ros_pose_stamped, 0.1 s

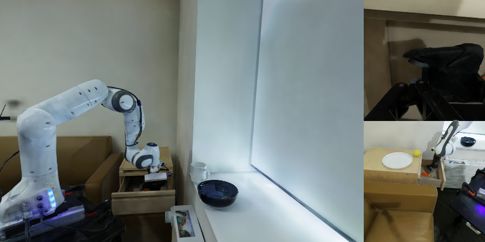R 595 -17 85, 14 10 -98, -74 67 -4, 56. Camera -205 -846 709, 79 60 -13, 60 -80 1
pose: {position: {x: 0.5953, y: -0.0168, z: 0.0845}, orientation: {x: -0.407, y: 0.909, z: 0.017, w: 0.086}}
gripper: {position: 0.0562}

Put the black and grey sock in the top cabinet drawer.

pose: {position: {x: 0.6035, y: -0.0178, z: 0.0564}, orientation: {x: -0.413, y: 0.906, z: 0.011, w: 0.093}}
gripper: {position: 0.0168}
